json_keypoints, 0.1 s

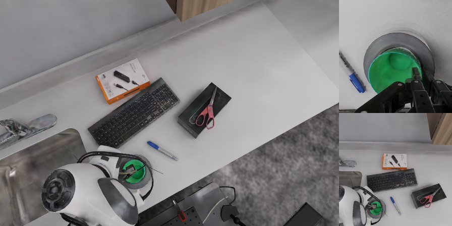R 380 -1 76, 0 -14 -99, 0 99 -14, 6. Camera 302 -132 776, 28 -15 -95, -48 -88 0
{"arm": {"points": [379.7, 16.1, 194.9, 379.9, -14.0, 78.0, 379.9, 11.8, 74.2]}}

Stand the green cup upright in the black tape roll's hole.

{"arm": {"points": [379.3, 17.8, 204.4, 379.4, -32.2, 90.4, 379.3, 33.7, 80.9]}}
